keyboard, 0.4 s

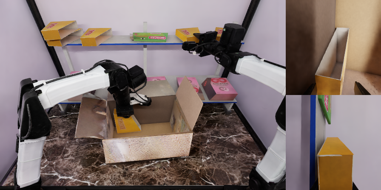R 245 258 713, -42 1 91, 0 -100 1, 31. L -78 492 467, 2 96 26, 14 26 -96, 50. Camera 653, -1 65 76, 100 1 0

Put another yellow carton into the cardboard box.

R> r16 s12 x2 L> a1 r18 s4
